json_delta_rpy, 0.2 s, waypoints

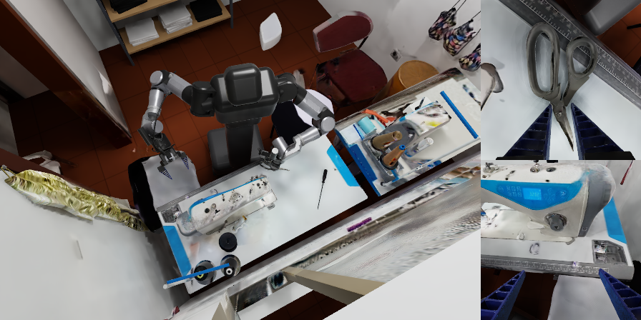R 238 -415 210, 75 32 -58, 37 -93 -3, 103. L 245 156 14, -4 -6 -100, -80 60 0, 29. Camera 743 -173 1588, -35 7 -93, 20 98 0

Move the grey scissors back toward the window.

{"left": {"position": {"x": -1.2, "y": 2.8, "z": 10.8}, "rotation": {"roll": 0.0, "pitch": 0.1, "yaw": 0.2}, "grip": 0.00}}
